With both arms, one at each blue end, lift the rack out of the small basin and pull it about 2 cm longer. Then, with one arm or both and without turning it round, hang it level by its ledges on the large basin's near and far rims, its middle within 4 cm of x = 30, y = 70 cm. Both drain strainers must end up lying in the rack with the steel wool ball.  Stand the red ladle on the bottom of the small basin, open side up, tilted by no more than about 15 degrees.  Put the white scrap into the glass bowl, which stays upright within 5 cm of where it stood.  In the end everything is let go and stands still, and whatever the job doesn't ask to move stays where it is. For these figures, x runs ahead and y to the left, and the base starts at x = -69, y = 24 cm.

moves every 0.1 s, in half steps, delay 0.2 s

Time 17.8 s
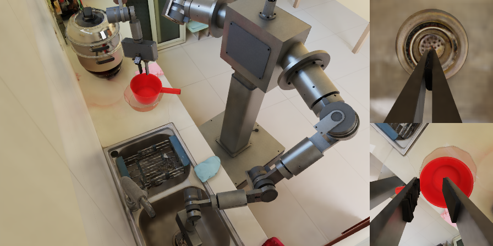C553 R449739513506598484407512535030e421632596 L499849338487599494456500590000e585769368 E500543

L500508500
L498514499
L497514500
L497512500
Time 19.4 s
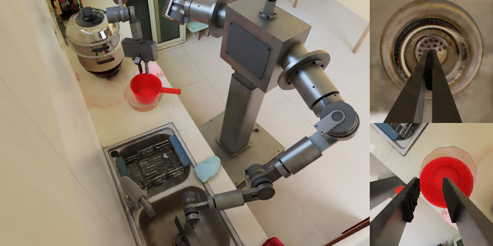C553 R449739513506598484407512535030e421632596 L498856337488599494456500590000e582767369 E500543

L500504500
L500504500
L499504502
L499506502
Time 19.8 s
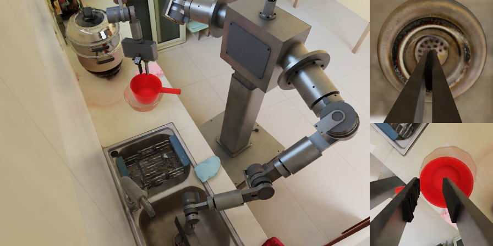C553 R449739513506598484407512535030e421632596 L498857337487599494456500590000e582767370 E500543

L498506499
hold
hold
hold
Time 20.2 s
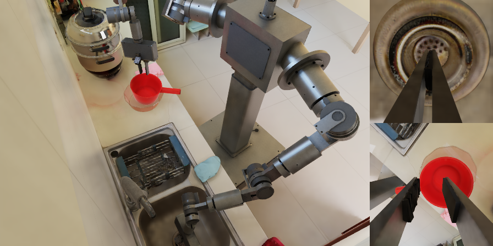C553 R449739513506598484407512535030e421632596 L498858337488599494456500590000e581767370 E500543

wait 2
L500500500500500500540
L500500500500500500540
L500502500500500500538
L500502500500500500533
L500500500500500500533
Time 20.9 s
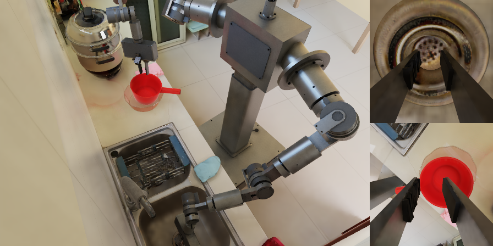C553 R449739513506598484407512535030e421632596 L498858337488599494456500590026e581767370 E500543

L500500500500500500533
L500500500500500500533
L500500500500500500533
L500500500500500500533
L500500500500500500533
L502490501500500500533
L504478501500500500533
L504476501500500500533
L503476502500500500533
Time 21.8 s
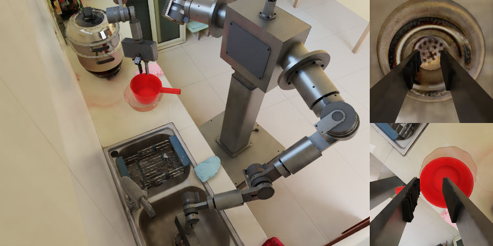C553 R449739513506598484407512535030e421632596 L498855337488599494456500590026e582767369 E500543

L502474501500500500533
L503476500500500500533
L502488501500498500533
L500498500500498500533
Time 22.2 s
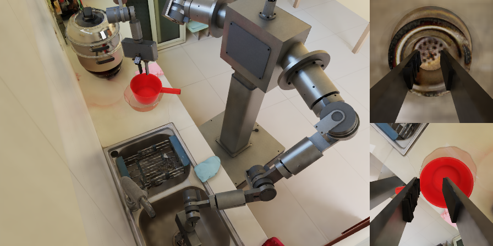C553 R449739513506598484407512535030e421632596 L499850338488599494457500590026e584768368 E500543

L500500500500500500533
L500500500500500500533
L496486502500500503533e502502497
L488448509502498504533e502498491
L481402516505494504533e496490485
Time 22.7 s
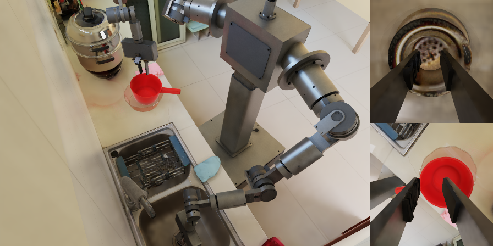C553 R449739513506598484407512535030e421632596 L498848338487599494456499590026e584768367 E500543

L480364520505492506533e493484480
L493342522502494507533e495484476
L508338523501494508533e496482475
L523348522500494507533e498484476
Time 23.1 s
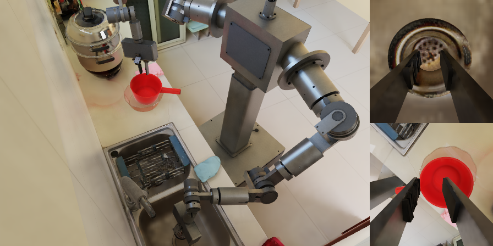C553 R449739513506598484407512535030e421632596 L496820343484599497452495587026e584765364 E500543

L535370516496498505533e496484479
L532402511496498505533e498488483
L521444506498498503534e498492489
L507482500499500502534e500498497
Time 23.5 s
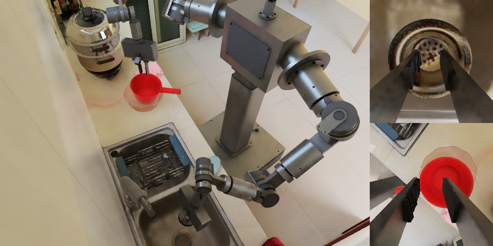C553 R449739513506598484407512535030e421632596 L503791347481598495449494586025e583762360 E500543

L500498500500500500534
L500500500500500500534
L500500500500500500534
L500500500500500500534
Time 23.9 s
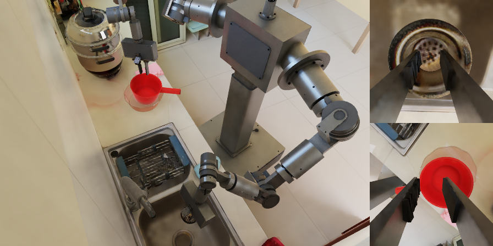C553 R449739513506598484407512535030e420632596 L504789347480598495449494586025e581762361 E500543

L500500500500500500534
L484504515502498501534e490500513
L442510554505490506534e468500546
L398516606509482512534e443498587
L374516653510480513533e430490620
L371510686510482513533e432482641
L382502701509484514533e443474647
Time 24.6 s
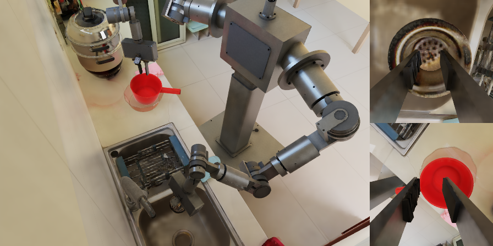C553 R449739513506598484407512535030e420632595 L484792368473596497439485578026e573760377 E500543

L402494694509486514533e457470638
L432490661507492510533e472472611
L465492601504496505533e485480566
L488496539500500503533e496494525
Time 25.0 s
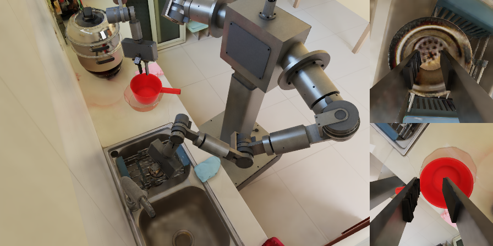C553 R449739513506598484407512535030e420632595 L462791408463593500433474570026e563755402 E500543

L498498506500500500533
L500500500500500500533
L500500500500500500533
L500502500500500500533
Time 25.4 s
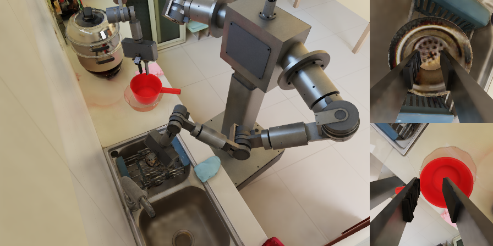C553 R449739513506598484407512535030e421632596 L460791413462593500433473570026e561754409 E500543

L500500500500500500533
L502500501500500500533
L500500500500500500533
L500502500500500500533
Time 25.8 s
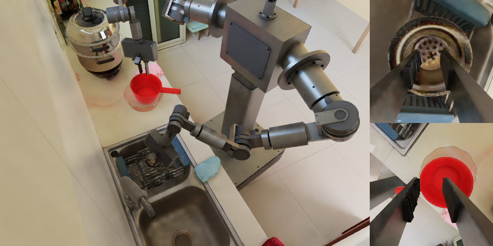C553 R449739513506598484407512535030e421632596 L461791413462593500433473570026e562754409 E500543

L500500500500500500533
L500500500500500500533
L500500500500500500533
L500500500500500500533
L500500500500500500533
L491514498500500500533e498500499
L472550494500500500533e495496496
L459584485500500500533e494492495
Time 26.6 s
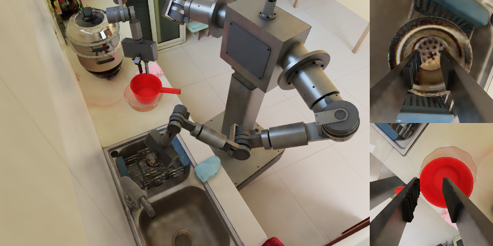C553 R449739513506598484407512535030e421632596 L460792413462593500433473570026e561753408 E500543

L462600477500500500533e492488494
L473592475500500497533e492488494
L487562480500500497533e494490495
L496522492500500500533e500500497
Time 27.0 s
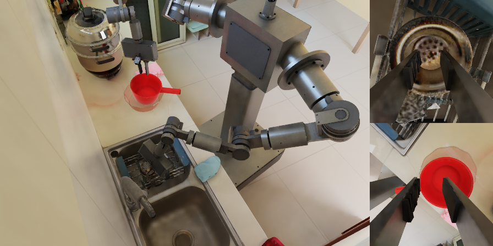C553 R449739513506598484407512535030e421632596 L451812409463593500433473569026e560752408 E500543

L500504497500500500533
L500500500500500500533
L500500500500500500533
L500500500500500500533
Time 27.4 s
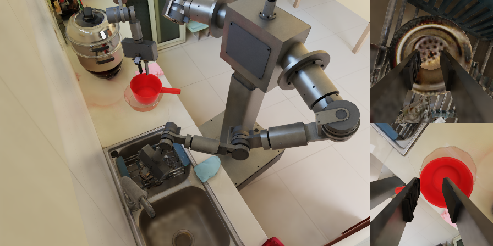C553 R449739513506598484407512535030e421632596 L451815408463593500433473569026e559751407 E500543

L500504500500500500533
L498506499500500500533
L498506499500500500533
L499504502500500500533
L499504502500500500533
L498504499500500500533e500498487
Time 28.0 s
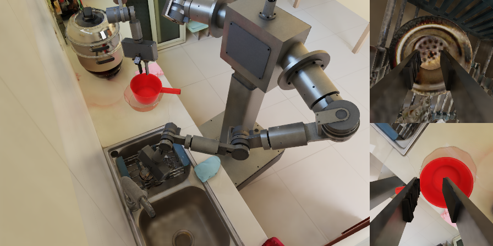C553 R449739513506598484407512535030e421632596 L451816408463593500433473569026e559751407 E500543

L500502500500500500533e499498484
L500502497497500500533
L498504499499500502533
L500506500500500500533
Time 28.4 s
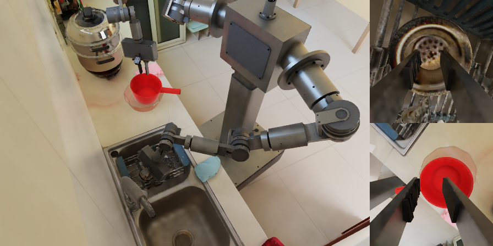C553 R449739513506598484407512535030e421632596 L450816408462593500433473570026e559750405 E500543

L500506500500500500533
L497504500500500500533
L498506499500500500533e497494488
L499504502500500500533e496496485
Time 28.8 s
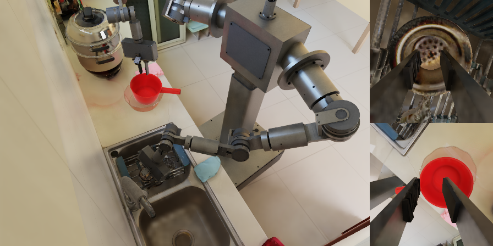C553 R449739513506598484407512535030e421632596 L450818408462593500433473570026e559750405 E500543

L500502497498500499533
L500500497500500500533
L500500500500500500533
L500500500500500500533
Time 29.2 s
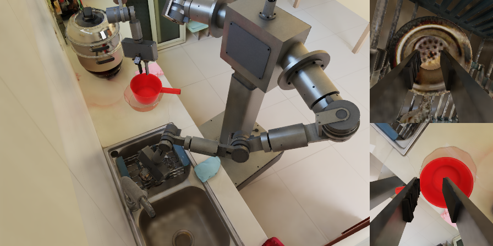C553 R449739513506598484407512535030e421632596 L450818408462593500434473570026e559749404 E500543

L500500500500500500533
L500502500500500500481
L500500500500500500481
L500500500500500500490
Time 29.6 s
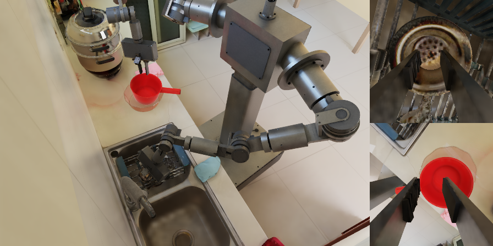C553 R449739513506598484407512535030e421632596 L450818408462593500434473570018e559750404 E500543

hold
hold
hold
hold
